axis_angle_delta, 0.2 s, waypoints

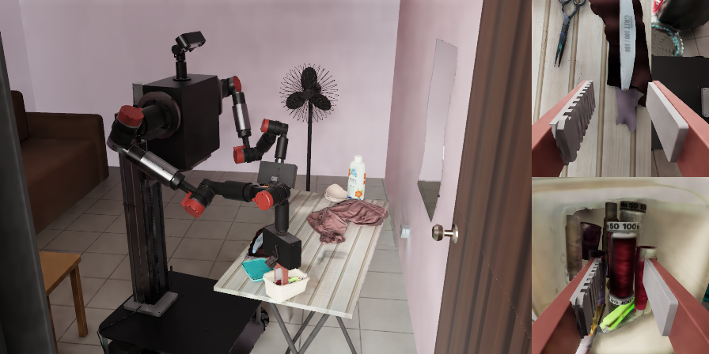R 521 -368 48, 0 1 -100, -82 58 1, 29. L 361 4 130, 1 -49 -87, -100 -3 1, 36. Camera 950 -1673 888, -32 88 -34, 94 35 0

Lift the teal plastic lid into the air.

right position: 0.2 0.0 0.3; rotation: 0.54 -0.76 -0.35 0.1; gripper: 3.4
left position: 0.0 0.0 0.0; rotation: -0.34 0.24 -0.91 0.1; gripper: 3.6
